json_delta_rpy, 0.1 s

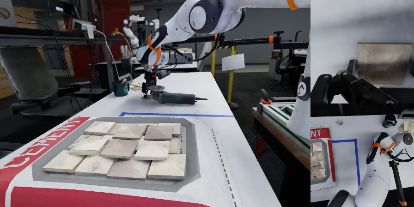R 600 -560 3, 17 -4 -98, 22 98 0, 88. Camera 307 488 310, 22 -92 -31, -97 -22 -6

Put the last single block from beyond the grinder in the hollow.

{}
